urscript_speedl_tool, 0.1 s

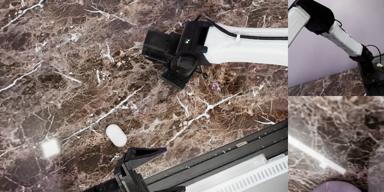R 91 737 199, -2 100 1, 53 0 85, 48. L 46 515 -46, 91 -19 38, 42 31 -85, 83. Camera 753, 0 98 19, 100 0 0

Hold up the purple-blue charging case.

speedl(in_tool([-0.014, -0.005, -0.055, 0.12, -0.06, 0.03]), a=5) # right
rq_move(137) # right
speedl(in_tool([0.013, -0.018, 0.044, 0.38, -0.07, -0.22]), a=5) # left
rq_move(32) # left
